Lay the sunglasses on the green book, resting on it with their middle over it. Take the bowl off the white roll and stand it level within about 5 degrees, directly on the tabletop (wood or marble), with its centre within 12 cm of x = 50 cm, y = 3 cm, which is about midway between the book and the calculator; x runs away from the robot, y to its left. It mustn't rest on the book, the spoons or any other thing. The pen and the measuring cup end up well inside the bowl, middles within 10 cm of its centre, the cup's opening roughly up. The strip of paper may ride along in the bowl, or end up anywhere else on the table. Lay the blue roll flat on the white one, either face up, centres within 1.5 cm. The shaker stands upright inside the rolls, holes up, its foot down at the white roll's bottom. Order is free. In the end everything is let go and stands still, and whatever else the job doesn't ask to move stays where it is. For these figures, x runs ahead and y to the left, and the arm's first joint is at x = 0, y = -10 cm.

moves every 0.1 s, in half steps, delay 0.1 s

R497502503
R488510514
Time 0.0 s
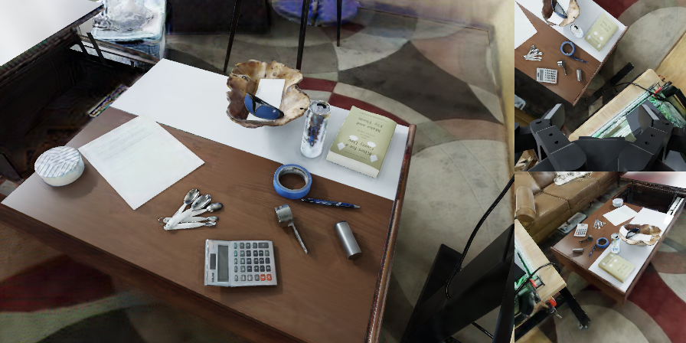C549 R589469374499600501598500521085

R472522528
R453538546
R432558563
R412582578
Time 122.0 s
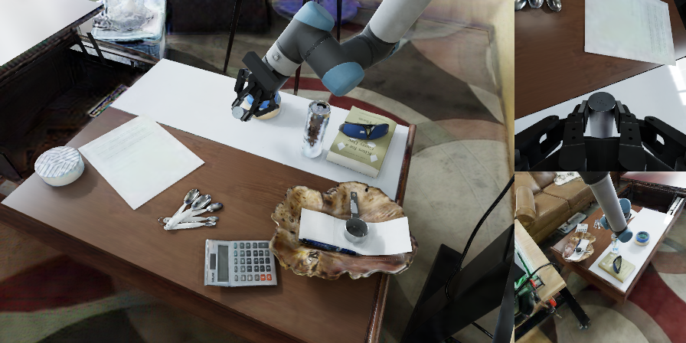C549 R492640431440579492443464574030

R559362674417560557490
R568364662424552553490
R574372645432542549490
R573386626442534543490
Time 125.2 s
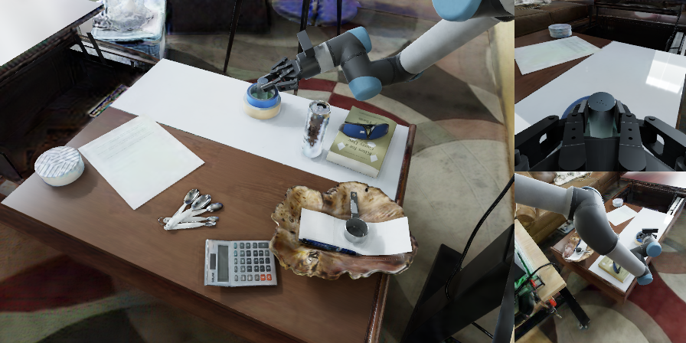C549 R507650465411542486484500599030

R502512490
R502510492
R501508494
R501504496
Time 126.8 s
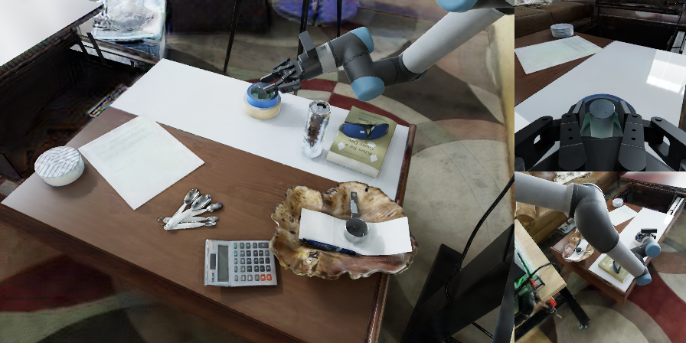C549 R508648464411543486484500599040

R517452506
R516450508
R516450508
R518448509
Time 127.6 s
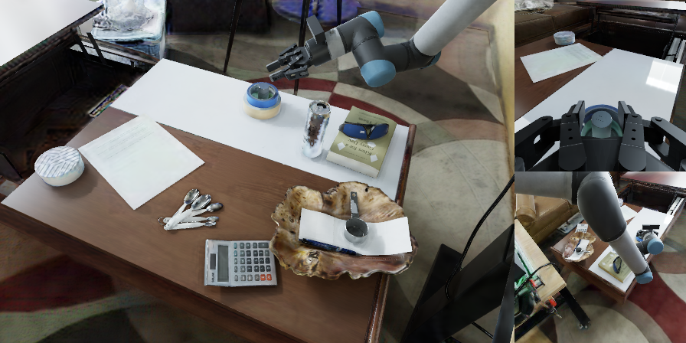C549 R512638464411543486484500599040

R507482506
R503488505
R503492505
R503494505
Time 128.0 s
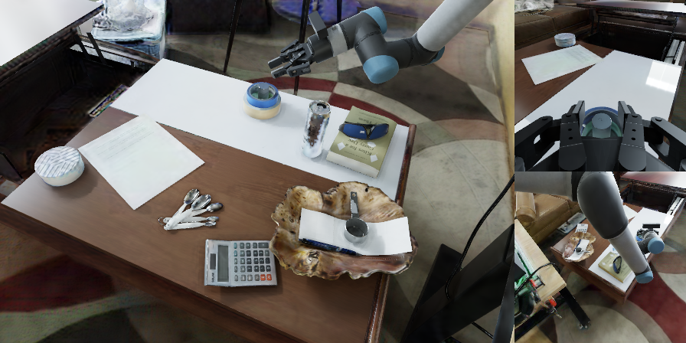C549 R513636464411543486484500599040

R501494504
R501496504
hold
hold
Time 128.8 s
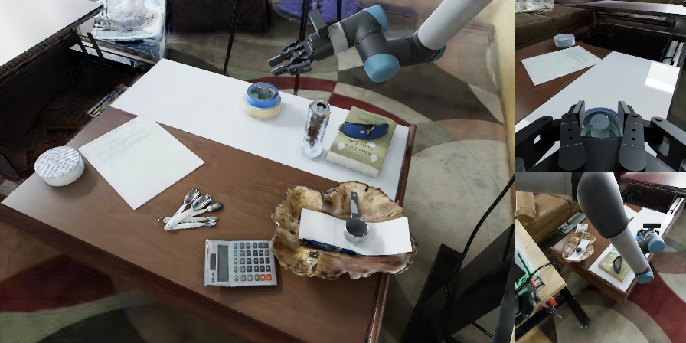C549 R513635465411542486484500599040

hold
hold
hold
hold
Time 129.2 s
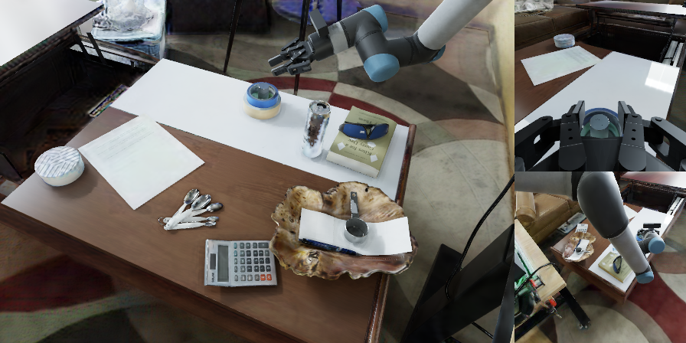C549 R513635465411542486484500599040

hold
hold
hold
hold
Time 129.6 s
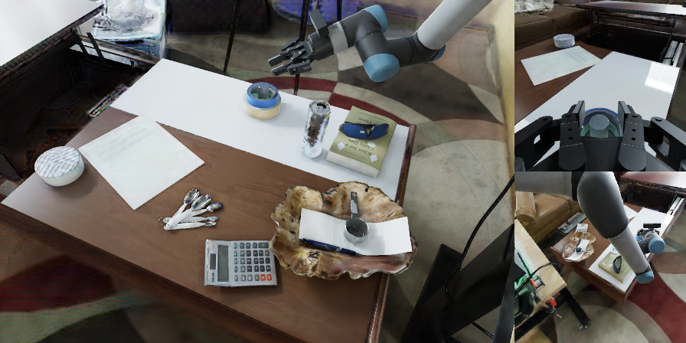C549 R513635465411542486484500599040

done
